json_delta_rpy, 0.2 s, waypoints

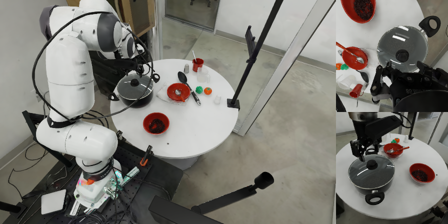R 570 209 189, 2 -1 -100, -24 97 -1, 88. Camera -122 -382 979, 54 27 -80, 45 -89 0

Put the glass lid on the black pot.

{"arm": {"position": {"x": -5.3, "y": 0.3, "z": 55.1}, "rotation": {"roll": 0.8, "pitch": 1.0, "yaw": -0.5}}}
